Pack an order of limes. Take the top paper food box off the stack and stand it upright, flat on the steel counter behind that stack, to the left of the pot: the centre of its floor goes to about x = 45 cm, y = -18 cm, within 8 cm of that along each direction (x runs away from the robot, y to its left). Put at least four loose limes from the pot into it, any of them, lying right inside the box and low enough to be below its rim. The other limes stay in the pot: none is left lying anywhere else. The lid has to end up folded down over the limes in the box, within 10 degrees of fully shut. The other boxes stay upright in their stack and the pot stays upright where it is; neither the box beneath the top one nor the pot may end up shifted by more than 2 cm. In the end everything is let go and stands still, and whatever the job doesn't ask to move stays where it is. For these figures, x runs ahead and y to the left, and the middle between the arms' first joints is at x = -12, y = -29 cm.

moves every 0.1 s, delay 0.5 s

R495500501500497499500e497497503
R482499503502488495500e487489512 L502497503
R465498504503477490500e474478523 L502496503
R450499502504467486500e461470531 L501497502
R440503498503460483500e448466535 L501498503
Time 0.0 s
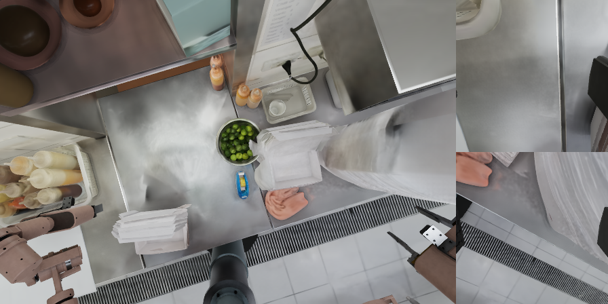C588 R611646212492596526568486572083e668612184 L380708208499600499598501518081e360677170

R434509491503456481500e437464536 L501498503
R434515483502454480500e430466532 L500498501
R440519477500454480500e427471526
R448521474499458481500e429477520
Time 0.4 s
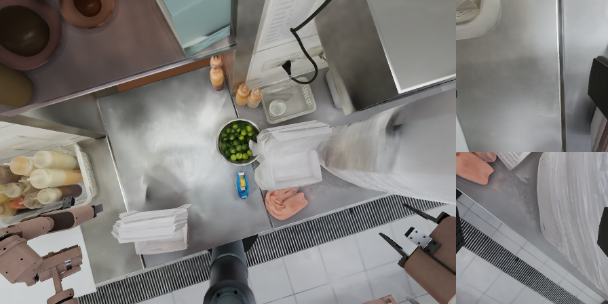C588 R599645213495596528541476588083e658605191 L380708208499600499598501518081e360677170

R458522474499464483500e436482513
R470519478499472487500e449488507
R483512486500483492500e468496505
R494504495501494497500e481506510
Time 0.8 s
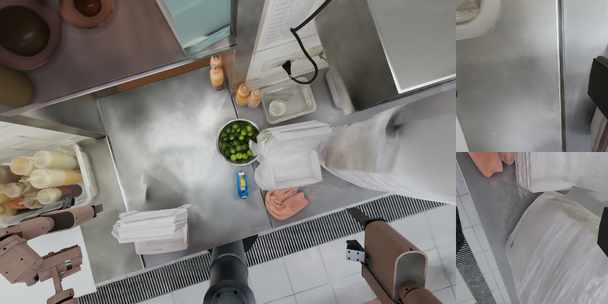C588 R574650207503595530471472592083e634592203 L380708208499600499598501518081e360677170

Re486515518
Re486520522
Re486521523
Re486521523
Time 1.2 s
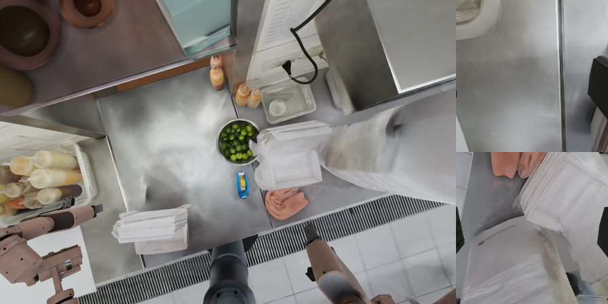C588 R561657198509595530432484572083e616584205 L380708208499600499598501518081e360677170

Re486521523
Re486521523
R492503501500498501500e495501503
R470510505499493502500e480505510
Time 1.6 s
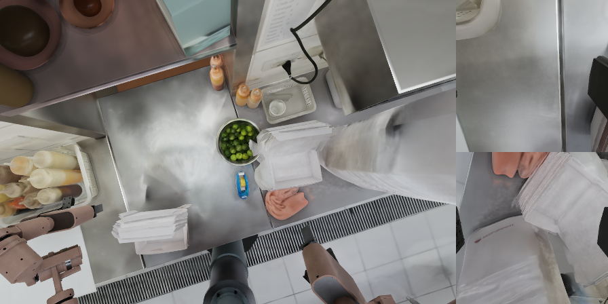C588 R561657198509595531432483571083e613582203 L380708208499600499598501518081e360677170

R440520507498485503500e459511518
R413532504497479505500e439519523
R394543497497474506500e426529524
R383550485497470507500e418539520
R379553469497467509500e416546513
R383551455498467511500e420551504
R394545445499470511500e428550495
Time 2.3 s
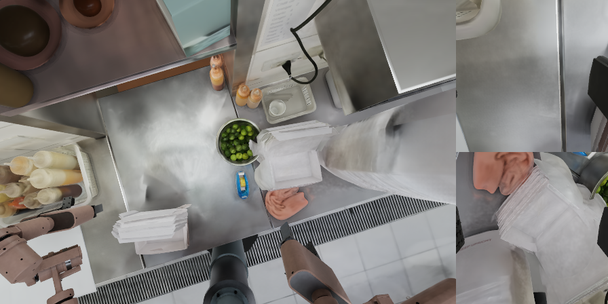C588 R539665201498595530420481557083e600587208 L380708208499600499598501518081e360677170

R411535441499473510500e439545489
R434525447499479509500e455535487
R461514465499488506500e474521491
R486506485499495502500e489509496
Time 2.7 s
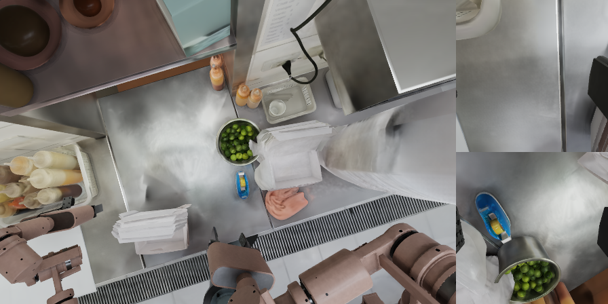C588 R490684191474594521406470517083e570602213 L380708208499600499598501518081e360677170

R497502497
hold
hold
hold
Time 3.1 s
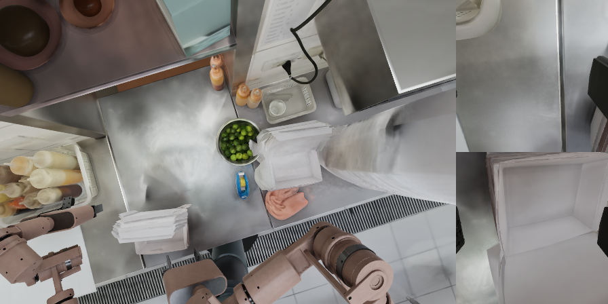C588 R463694173458590510409459490083e551615210 L380708208499600499598501518081e360677170

hold
R499515507500501499500e500508502
R500549521500502498500e501528509
R505577528500502497500e502545513
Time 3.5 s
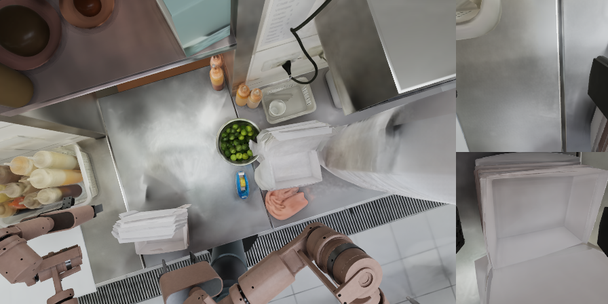C588 R461695171457590509410458488083e549618210 L380708208499600499598501518081e360677170

R508569521500501497500e502540510
R505533508e501520504
R501508500
hold
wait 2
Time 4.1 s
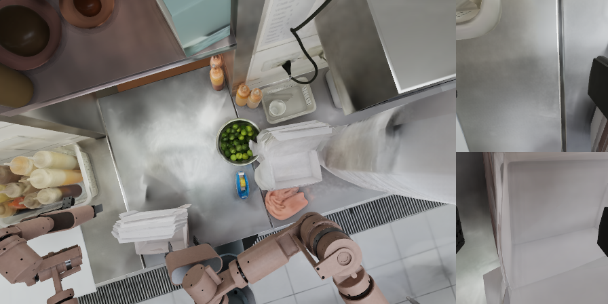C588 R463719181461591511408462490083e549628213 L380708208499600499598501518081e360677170

R499497500500500500460
R498495499500500500460
R499497499500500500460
R500499500500500500460e500505500
R500500500500500500467e500505501
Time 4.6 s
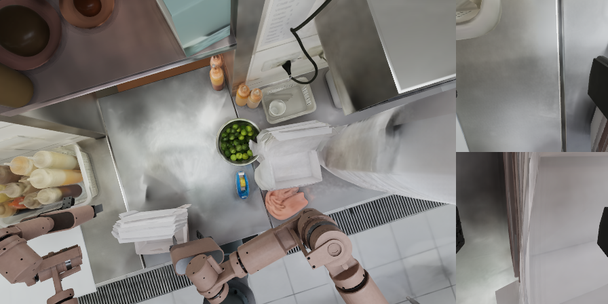C588 R463721181461591511408462490083e550632214 L380708208499600499598501518081e360677170

R500501499500500500485
hold
hold
hold
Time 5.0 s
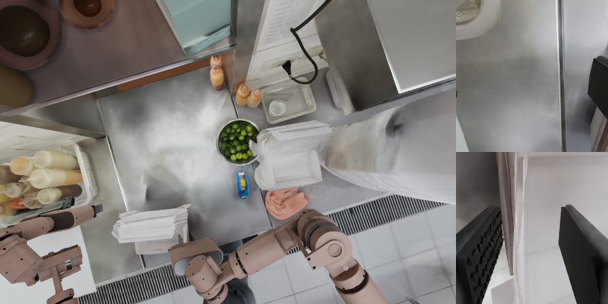C588 R462720181461591511408462490025e549632214 L380708208499600499598501518081e360677170

hold
hold
hold
R500494499
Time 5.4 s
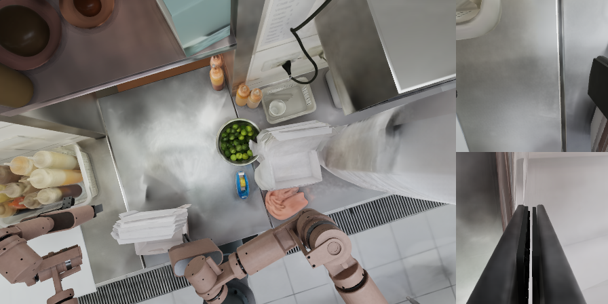C588 R462720181461591511408462490001e549632214 L380708208499600499598501518081e360677170

R500488498
R500485497
R500485497
R500488498e500502500
R500488498e500503500
R500487496
R499485496
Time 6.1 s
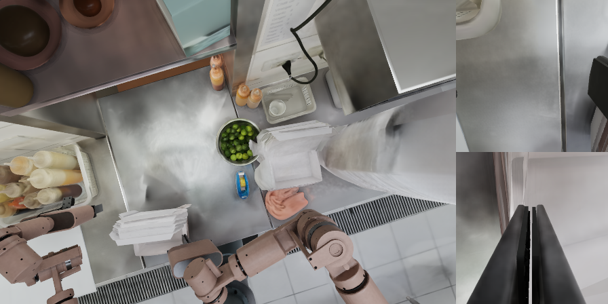C588 R462716180461591511408462490000e549631214 L380708208499600499598501518081e360677170

R499485497
R500487498
R500493499
hold
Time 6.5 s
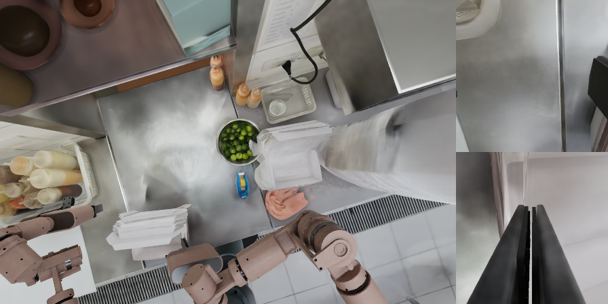C588 R462711179461591511408462490000e549630213 L380708208499600499598501518081e360677170

hold
hold
R500492497501497500500e499498499
R502471491505490500500e498493497
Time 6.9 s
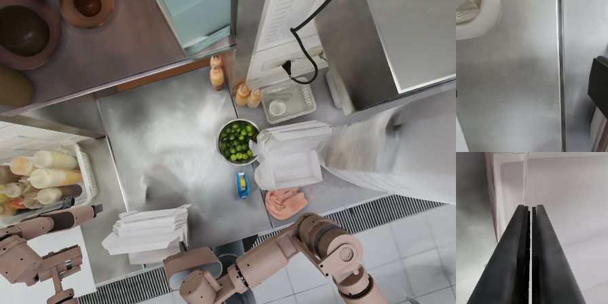C588 R462707178461591511408461490000e549627213 L380708208499600499598501518081e360677170

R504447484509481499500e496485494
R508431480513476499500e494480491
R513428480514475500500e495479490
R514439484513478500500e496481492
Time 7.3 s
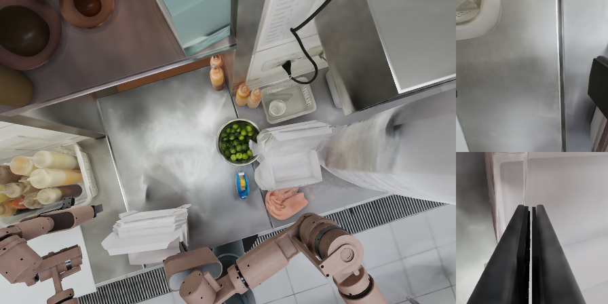C588 R462705178460591511408462488000e548626212 L380708208499600499598501518081e360677170

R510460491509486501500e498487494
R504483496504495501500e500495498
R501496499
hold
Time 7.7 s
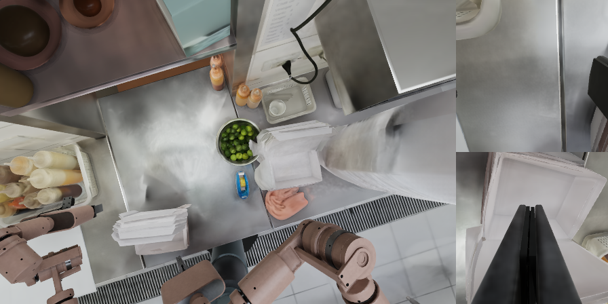C588 R465684172459590513415467458000e547621210 L380708208499600499598501518081e360677170

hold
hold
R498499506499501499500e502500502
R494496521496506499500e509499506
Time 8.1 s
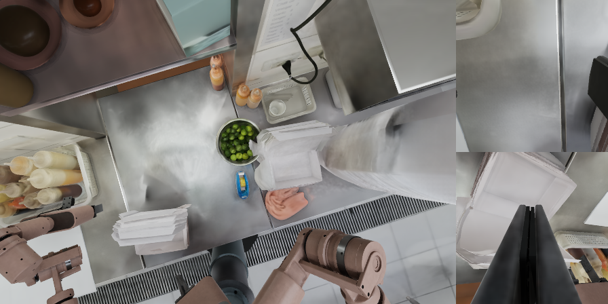C588 R468670168455588515425472441000e546617208 L380708208499600499598501518081e360677170

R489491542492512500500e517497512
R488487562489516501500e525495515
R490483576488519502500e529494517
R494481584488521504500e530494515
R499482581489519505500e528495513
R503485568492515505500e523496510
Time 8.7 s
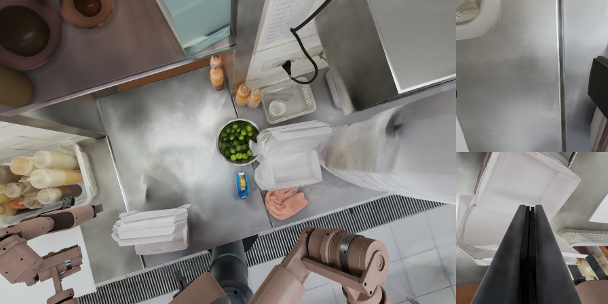C588 R466669173457589513421470446000e549616209 L380708208499600499598501518081e360677170

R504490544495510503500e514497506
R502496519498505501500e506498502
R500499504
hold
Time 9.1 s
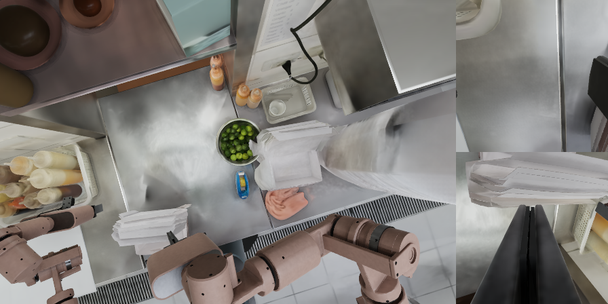C588 R462662203457590510412460473000e559614215 L380708208499600499598501518081e360677170

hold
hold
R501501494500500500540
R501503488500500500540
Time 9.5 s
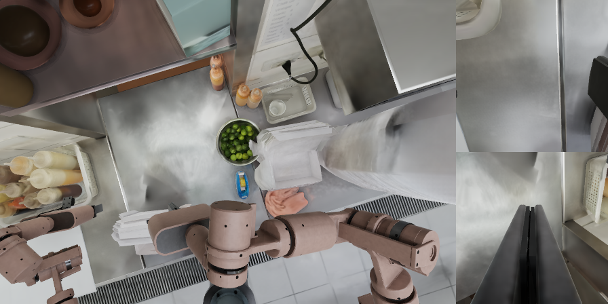C588 R464659219455589510411456487000e565613218 L380708208499600499598501518081e360677170

R501503486500499500540
R501503486500499500540
R502503486500500500531
R502503486500500500510
R502503486
R501502486
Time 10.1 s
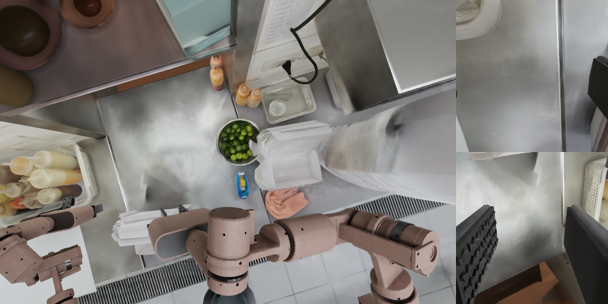C588 R464659216455589510411456486052e565613218 L380708208499600499598501518081e360677170

R501503486
R501503486
R501503486e501493498
R501503486e501493497
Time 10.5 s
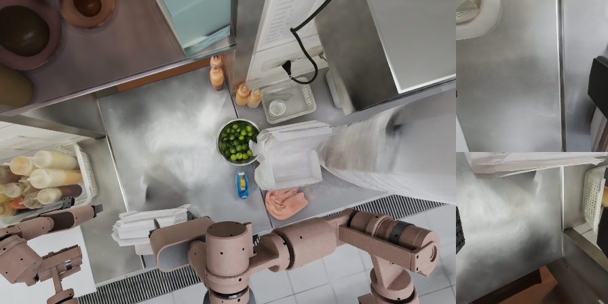C588 R465661210454589509411456487082e565613218 L380708208499600499598501518081e360677170

R502502486
R502502486
R501503486
R501503486
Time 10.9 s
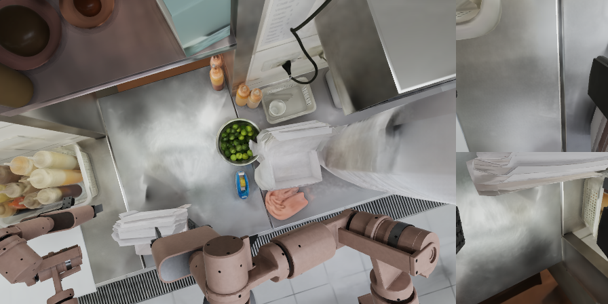C588 R465662205454589509411456487082e565613218 L380708208499600499598501518081e360677170

R501502491
R501501493
R501502491
R501502490
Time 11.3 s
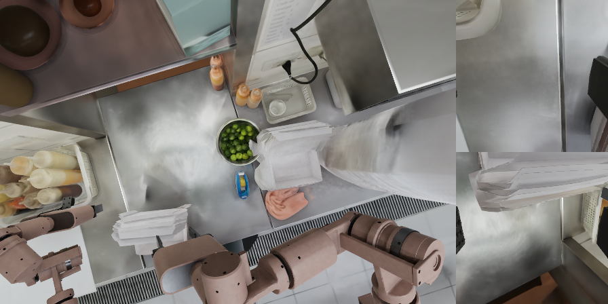C588 R466663198454588509411456487082e564611217 L380708208499600499598501518081e360677170

R501502491e501492497
R500501492e501492497
R501501493
R501501493
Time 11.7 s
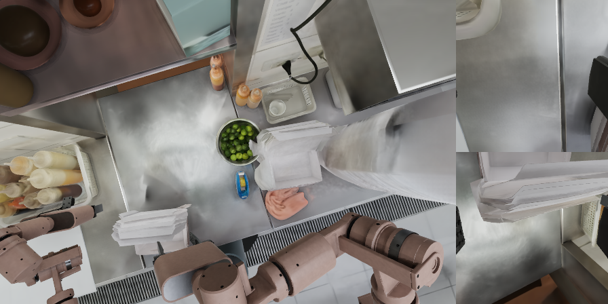C588 R466664194454588510411456487082e564610216 L380708208499600499598501518081e360677170

R500501495
R500501495
R501501495
R501501496
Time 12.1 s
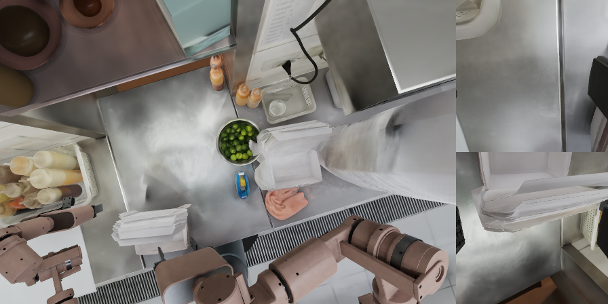C588 R466664191454588510411456487082e564608215 L380708208499600499598501518081e360677170

R500501496
R500501496e502492497
R500501497e502492497
R500500498
